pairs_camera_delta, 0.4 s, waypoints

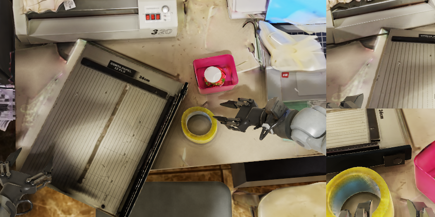R 164 8 1240, -63 -11 77, 50 -81 29, 45. L -331 119 1118, 21 -61 76, 97 25 -6, 89. Camera 1287, 0 -26 -96

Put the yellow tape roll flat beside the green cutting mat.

R: position x=-35 y=+0 z=+44 rotation rx=-0.4 ry=+0.1 rz=-0.5 grip=-1
